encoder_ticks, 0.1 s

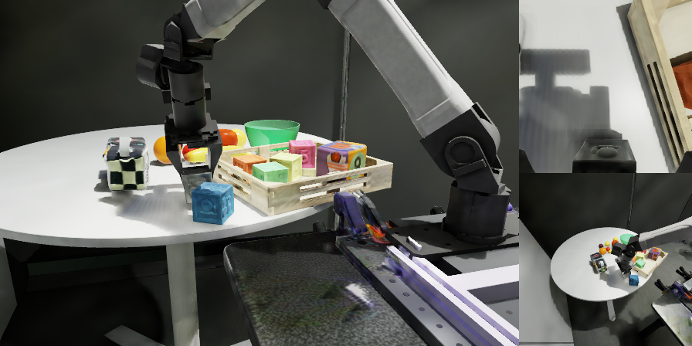R joints 43 131 101 -49 15 43, 340 299 53, 32 -6 -95, -4 -100 5, 44. Camera -369 356 278, 93 -23 -29, -24 -97 0
2539,3535,3195,1496,2219,2542,44

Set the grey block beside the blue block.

2548,3495,3201,1514,2165,2373,0
